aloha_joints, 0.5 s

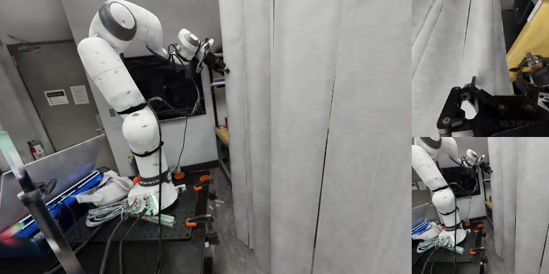R joints 22 -17 37 -114 -30 131 58, 365 495 566, 70 18 -69, -27 96 -2, 88. Camera 295 -533 468, -11 95 -28, 99 7 -13
[0.382, -0.291, 0.640, -1.985, -0.517, 2.286, 1.019, 1.00]

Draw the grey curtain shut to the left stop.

[0.408, 0.047, 0.849, -1.644, -0.770, 2.041, 1.223, 1.00]
